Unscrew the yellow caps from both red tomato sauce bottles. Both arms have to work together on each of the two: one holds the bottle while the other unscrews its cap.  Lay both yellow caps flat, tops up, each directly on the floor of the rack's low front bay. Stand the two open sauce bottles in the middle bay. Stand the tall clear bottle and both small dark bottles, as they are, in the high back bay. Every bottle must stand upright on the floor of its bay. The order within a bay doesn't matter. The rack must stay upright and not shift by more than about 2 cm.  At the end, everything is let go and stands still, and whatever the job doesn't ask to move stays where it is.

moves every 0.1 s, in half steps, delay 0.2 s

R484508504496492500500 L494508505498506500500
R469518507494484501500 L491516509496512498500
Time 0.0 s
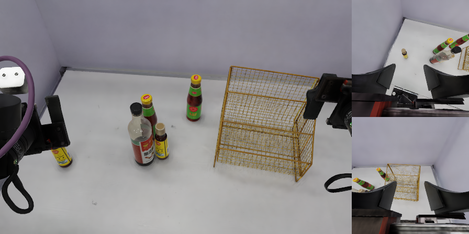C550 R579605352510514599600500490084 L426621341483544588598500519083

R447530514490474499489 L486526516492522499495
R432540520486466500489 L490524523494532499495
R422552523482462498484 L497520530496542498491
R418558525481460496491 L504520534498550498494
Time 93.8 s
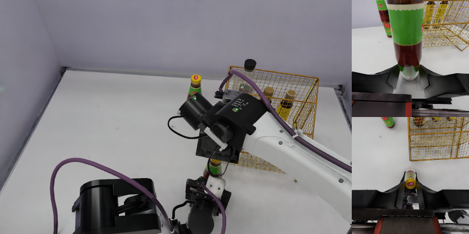C550 R524650343514583553598497478033 L524687344533502594594500467053

R498500500500470500490 L498504500
R496500500500454500490 L498504500
R494500501500444498490 L498504500
R494500499500440498490 L498504500
R494500499500438496490 L498504498
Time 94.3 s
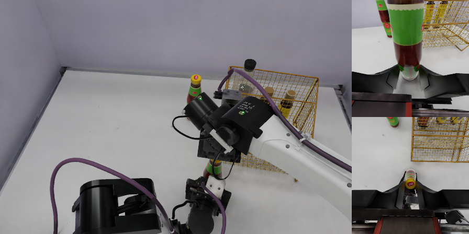C550 R524650344508583555599499488033 L524687344533502594594500467053

R494500499500436496490 L496504498
R494500499498436496490 L496504500
R494500497500436496490 L496504500
R494500497500436498490 L496504500
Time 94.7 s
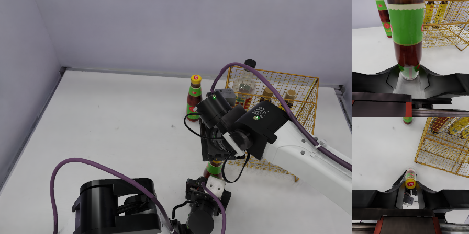C550 R524650344493583555599499515033 L524687344533502594594501467053

R494500497502436498490 L496504500
R496500496500436498490 L496504500
R495500494502436498490 L496504500
R495500494502436498490 L496504500
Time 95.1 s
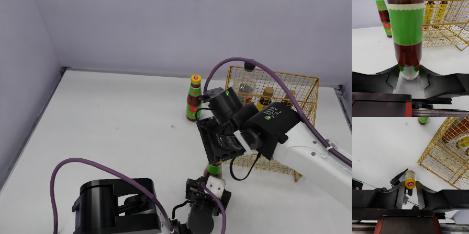C550 R523650344478584550591500541033 L524687344533502594594501467053

R495500494504436498490 L496504500
R497500494502436498490 L496504498
R497498494502436498490 L496504498
R497498494502436498490 L496504500
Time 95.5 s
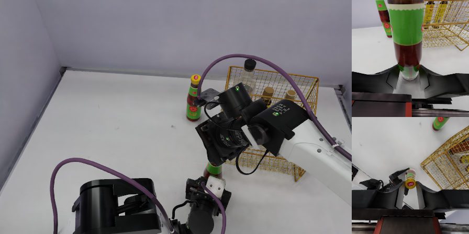C550 R523650344464584542577501564033 L524687344533502594594500467053

R497496494502436498490 L496504500
R499496494502436496490 L496504500
R499494494502436498490 L496504500
R499492494502436498490 L496504498
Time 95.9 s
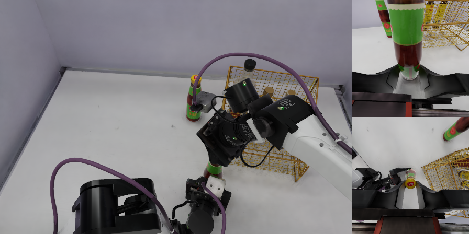C550 R522650343453583531556501583033 L524687344533502594594501466053

R499492494502436498490 L496504500
R499490494502438498490 L496504500
R501484494504442500490 L496504500
R504478496504448500490 L496504500
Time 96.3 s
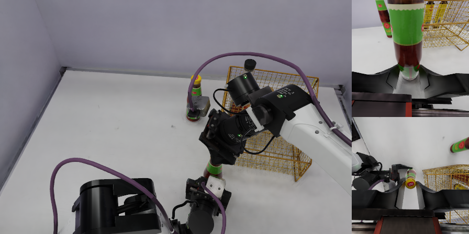C550 R522650343447583516531501595033 L524687344534502594594501466053

R506456499504466502490 L496504498
R508434501504484502490 L496504500
R519434510504510502490 L496504500
R526446513502528502490 L496504500
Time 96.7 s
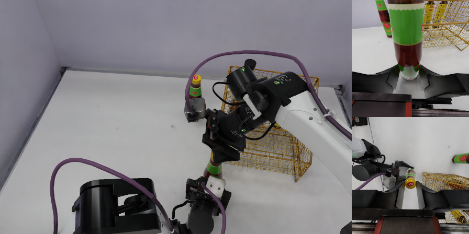C550 R522648343446584505511501599033 L524687344534502594594501466053

R529472511498542500490 L496504500
R530476513498550502490 L496504500
R530478517502554504490 L496504500
R528482521504556504490 L496504498
